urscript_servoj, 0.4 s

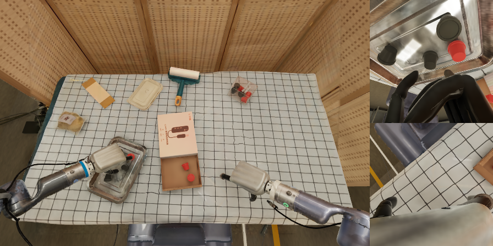R joints 41 -57 -1 -99 -116 37 10, 279 -212 101, -34 12 -93, 61 78 -12, 106, tips -3 66 143, -4 161 140, -23 81 103, -33 82 79, -50 83 72. L joints -46 -76 12 -68 108 54 -10, 349 237 50, -34 -32 -88, 70 -72 -2, 42, tips 17 90 122, 37 124 142, 35 78 87, 45 82 70, 57 85 57. Camera 265 -19 748, 37 1 -93, 2 -100 0
servoj([0.7130, -0.9889, -0.0158, -1.7259, -2.0230, 0.6375, 0.1828]) # right
rq_move(0) # right
set_thumb([-0.003, 0.066, 0.143]) # right
set_index([-0.004, 0.161, 0.140]) # right
set_middle([-0.023, 0.081, 0.103]) # right
set_ring([-0.033, 0.082, 0.079]) # right
set_little([-0.050, 0.083, 0.072]) # right
servoj([-0.8057, -1.3271, 0.2041, -1.1955, 1.8776, 0.9493, -0.1754]) # left
rq_move(152) # left
set_thumb([0.017, 0.090, 0.122]) # left
set_index([0.037, 0.124, 0.142]) # left
set_middle([0.035, 0.078, 0.087]) # left
set_ring([0.045, 0.082, 0.070]) # left
set_little([0.057, 0.085, 0.057]) # left

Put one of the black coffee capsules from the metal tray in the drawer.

servoj([-0.7840, -1.3348, 0.2041, -1.1803, 1.8863, 0.9787, -0.1738]) # left
rq_move(133) # left
